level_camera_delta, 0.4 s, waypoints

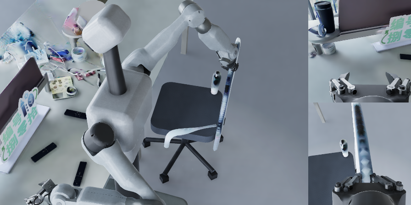R 434 1563 1796, 21 84 50, 93 -1 -37, 18. L -536 1582 1010, -67 58 46, 56 0 83, 89. Camera 1811, 0 71 70, 100 0 0

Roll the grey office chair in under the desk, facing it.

R486501567504494500482
